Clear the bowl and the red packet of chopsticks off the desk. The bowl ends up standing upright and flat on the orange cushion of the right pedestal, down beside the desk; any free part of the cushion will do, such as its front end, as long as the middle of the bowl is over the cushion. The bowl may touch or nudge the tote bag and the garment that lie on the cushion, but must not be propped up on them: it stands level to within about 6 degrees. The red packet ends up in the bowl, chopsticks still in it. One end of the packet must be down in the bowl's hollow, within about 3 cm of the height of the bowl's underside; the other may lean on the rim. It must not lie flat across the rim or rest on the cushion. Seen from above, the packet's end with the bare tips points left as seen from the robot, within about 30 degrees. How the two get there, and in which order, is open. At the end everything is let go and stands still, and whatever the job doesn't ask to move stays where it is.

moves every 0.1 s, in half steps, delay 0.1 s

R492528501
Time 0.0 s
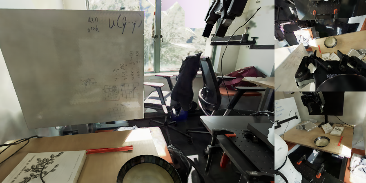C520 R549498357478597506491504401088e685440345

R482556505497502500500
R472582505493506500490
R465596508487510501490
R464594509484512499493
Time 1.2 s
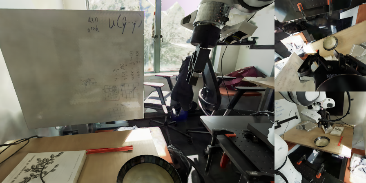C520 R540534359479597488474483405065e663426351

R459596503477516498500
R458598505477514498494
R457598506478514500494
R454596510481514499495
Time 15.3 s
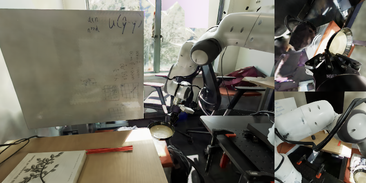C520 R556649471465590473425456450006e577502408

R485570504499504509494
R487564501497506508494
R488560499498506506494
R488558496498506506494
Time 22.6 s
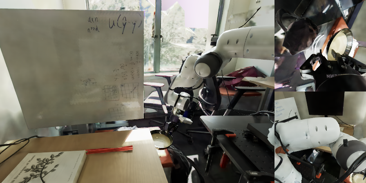C520 R554668469461588471428452450048e586519412

hold
hold
hold
hold
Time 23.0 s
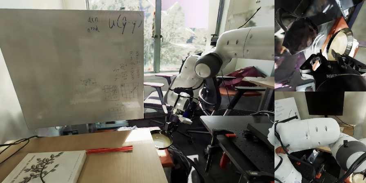C520 R554669469461588471428452450048e586519412

hold
R509468504
R518438505
R517394493
R514356476
R507332449500498500500
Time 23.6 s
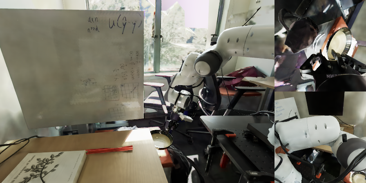C520 R556663472461588472428452450048e586514413

R504366442
R501364422500494497500
R500364410502488494500
R501352401505482493500e476320440
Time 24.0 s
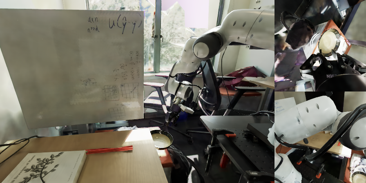C520 R555645470461588473429452448048e582496411

R502382416505486493500e487352449
R505376413509480491500
R508372408512474489500
R505360399515466486505
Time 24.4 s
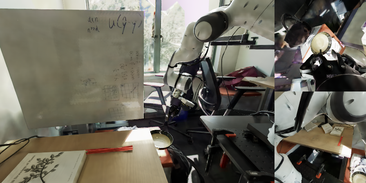C520 R551629462463589472433454443048e579478405

R508388413511474488505
R503384409512472489500
R500384402515470489500
R495376392516464487500
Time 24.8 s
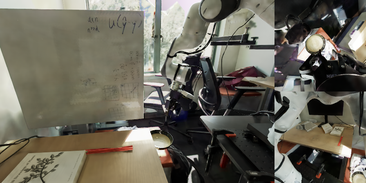C520 R548613453469591473439459432053e577463394

R480374379519462487500
R467376369519462487500
R465402373518468488500
R467424384515472489500
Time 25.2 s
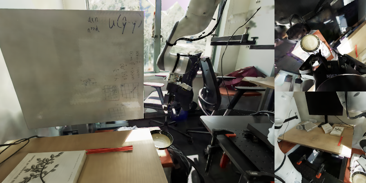C520 R542599443477594475450466420053e579450382

R473444396514476490500
R493464427511484491500
R487476432513484492500
R479482432513482492500
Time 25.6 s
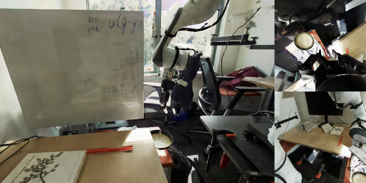C520 R533590427482596478460473412053e581441371

R465484424514478490500e515476461
R471486436513484492500
R463488435512484494500
R460488435513482495500
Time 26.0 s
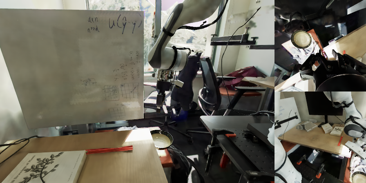C520 R526589419487597480468477408053e580440366

R450488431515478493500
R459488444513482495500
R450488446515482496505
R443492448515482496505
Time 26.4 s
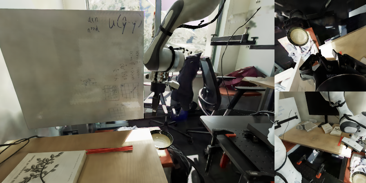C520 R519589411491598483476481405053e579440362

R434494444515480496500
R448498456513484495500
R444504458515482496500
R438508459516480494500
